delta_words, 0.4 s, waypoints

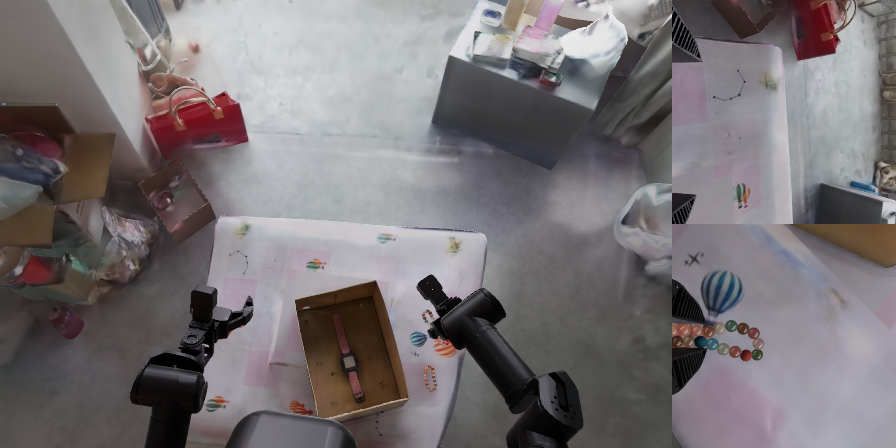R 295 1338 361, -5 99 14, 81 -4 58, 19. L -243 1197 413, 19 58 79, 98 -2 -22, 94. Camera 1401, 1 89 45, 100 -1 0

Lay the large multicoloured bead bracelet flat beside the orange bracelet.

R left 4 down 45 near 4 tipnear 4 cw 2 close 19
